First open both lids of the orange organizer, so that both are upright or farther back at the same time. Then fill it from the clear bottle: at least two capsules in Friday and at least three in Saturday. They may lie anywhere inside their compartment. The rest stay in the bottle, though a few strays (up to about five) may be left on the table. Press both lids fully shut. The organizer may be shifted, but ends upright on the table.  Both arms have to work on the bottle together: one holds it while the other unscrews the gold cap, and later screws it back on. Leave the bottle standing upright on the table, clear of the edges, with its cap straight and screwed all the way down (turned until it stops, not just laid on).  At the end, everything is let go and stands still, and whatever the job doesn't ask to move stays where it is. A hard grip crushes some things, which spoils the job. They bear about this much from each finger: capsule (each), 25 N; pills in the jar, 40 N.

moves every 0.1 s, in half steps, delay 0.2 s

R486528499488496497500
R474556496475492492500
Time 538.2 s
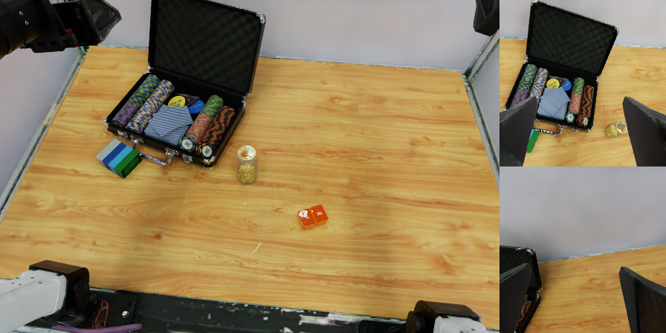C557 R580560352504495600594534498087 L447575363526521594595479479087

R472566496471492490500
R467580495463490487500
R469588494461492485500
R473580494463492487500
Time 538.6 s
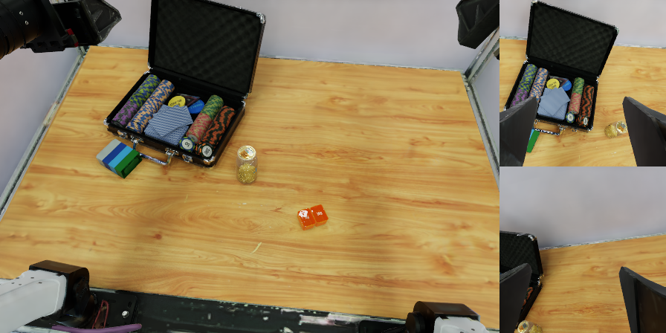C557 R575566351498506600595532500087 L447575363526521594595479479087

R473582492463492485500
R475584490461492485500
R475572492467494485500
R473578492465492485500
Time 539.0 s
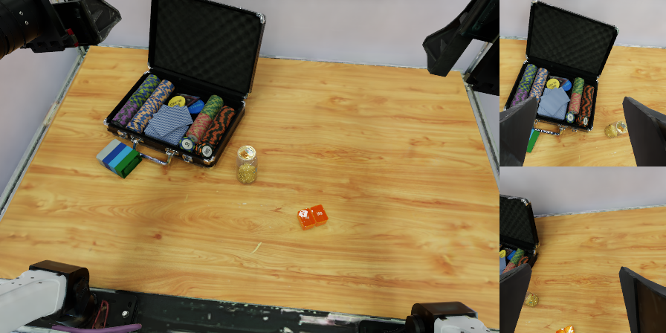C557 R569581350492527596596527500087 L447575363526521594595479479087

R473578490462492483500
R479568490467492485500
R475574490465492485500
R475574490465492485500
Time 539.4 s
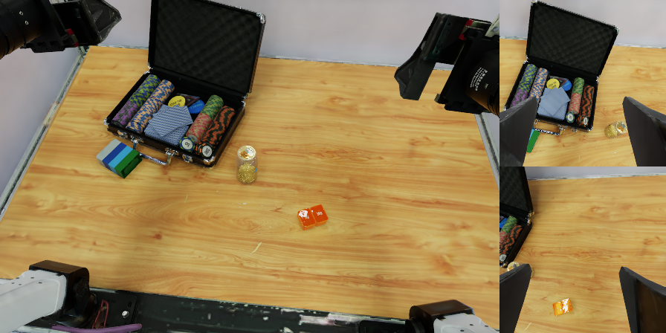C557 R563593349489545588598522501087 L447575363526521594595479479087

R475564490469492487500
R475568490467490485500
R473572488465490485500
R475564488469492487500
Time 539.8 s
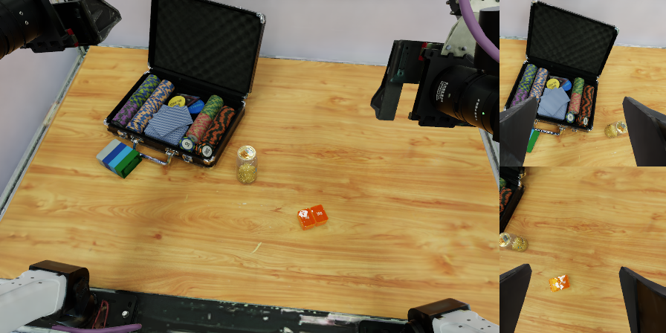C557 R559603347487559580598517503087 L447575363526521594595479479087

R473568488467490487500
R473570488465492487500
R477562490469492489500
R473568488467492487500
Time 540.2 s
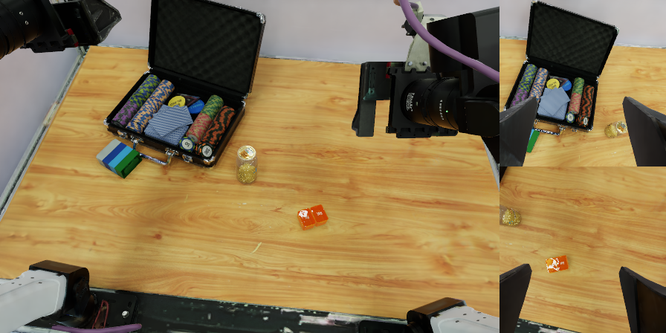C557 R554615346487575565599511507087 L447575363526521594595479479087

R471570486465492489500
R473560486469492491500
R469568487465492489500
R467570487465490491500
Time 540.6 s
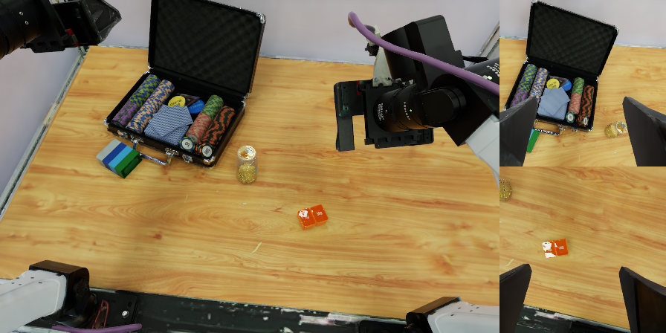C557 R549627344489586550599506511087 L447575363526521594595479479087

R467560487467492493500
R465562487465490493500
R463562485465490493500
R463550487469492494500
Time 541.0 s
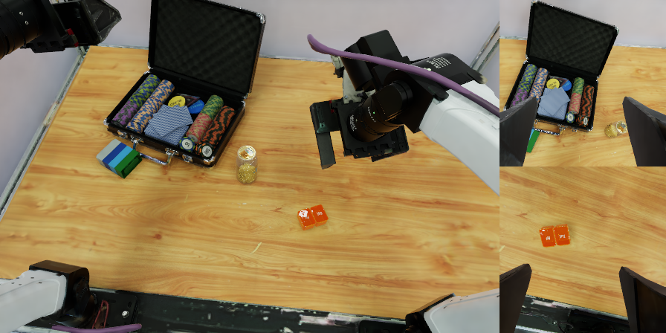C557 R545639342493594533599502515087 L447575363526521594595479479087

R461552489469490494500
R459552489469492494500
R465538493476494496500
R467540491476494496500
